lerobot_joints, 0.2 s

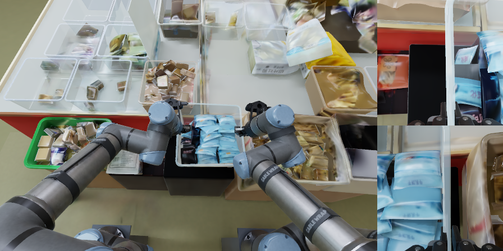R joints -67 -83 -132 -38 91 24, 456 -252 168, 26 13 -96, 0 -99 -14, 11. L joints -104 -91 -123 -39 87 -16, 454 38 174, 27 -13 -95, 0 -99 13, 11. Camera 37 -8 999, 48 0 -88, 2 -100 1
{"right_j1.pos": -67.0, "right_j2.pos": -82.5, "right_j3.pos": -132.4, "right_j4.pos": -38.1, "right_j5.pos": 91.2, "right_j6.pos": 24.0, "right_grip.pos": 12, "left_j1.pos": -104.0, "left_j2.pos": -91.1, "left_j3.pos": -123.2, "left_j4.pos": -38.8, "left_j5.pos": 86.7, "left_j6.pos": -15.9, "left_grip.pos": 12}

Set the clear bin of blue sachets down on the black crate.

{"right_j1.pos": -65.1, "right_j2.pos": -84.9, "right_j3.pos": -134.5, "right_j4.pos": -33.9, "right_j5.pos": 90.9, "right_j6.pos": 25.8, "right_grip.pos": 0, "left_j1.pos": -102.4, "left_j2.pos": -92.5, "left_j3.pos": -126.1, "left_j4.pos": -35.1, "left_j5.pos": 86.0, "left_j6.pos": -14.4, "left_grip.pos": 0}
